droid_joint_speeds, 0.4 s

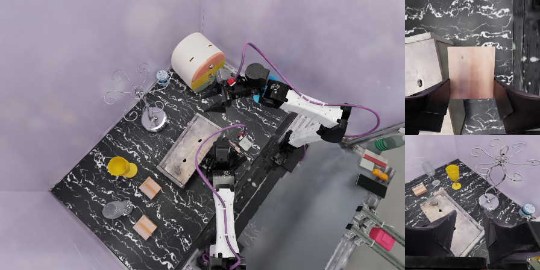R joints 15 80 81 -9 -34 -4, 391 -104 376, 65 75 -14, 75 -66 0, 49. L joints -52 94 82 -42 22 38, 219 -40 184, 5 -66 -75, -99 8 -13, 73. Camera 207 161 1056, 16 -23 -96, -79 -62 1

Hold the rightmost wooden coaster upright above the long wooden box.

[-0.01, 0.05, -0.29, 0.39, -0.35, -0.02, 0.45, 0.27, -0.11, 0.09, -0.27, 0.11, 0.25, 0.65]
